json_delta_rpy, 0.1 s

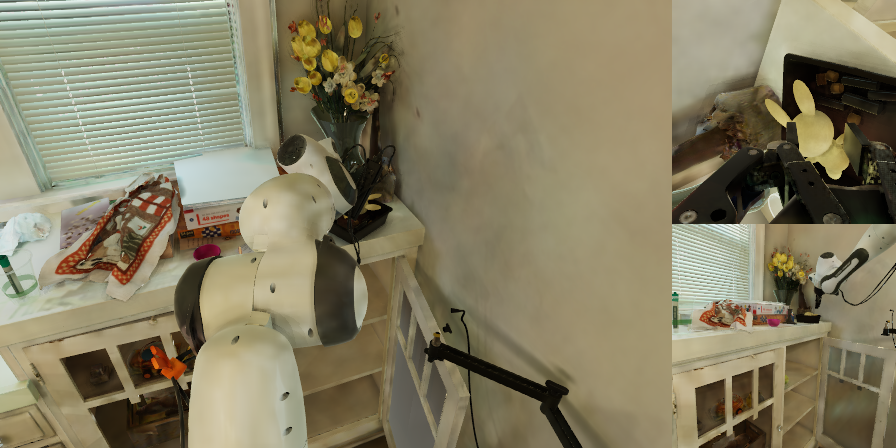R 634 -593 122, 25 -68 -69, -16 67 -73, 40. Camera -123 -2 718, 67 -46 -58, -57 -82 0

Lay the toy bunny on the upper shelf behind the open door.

{"arm": {"position": {"x": -0.2, "y": -3.1, "z": -0.5}, "rotation": {"roll": -0.8, "pitch": 0.7, "yaw": 0.3}}}
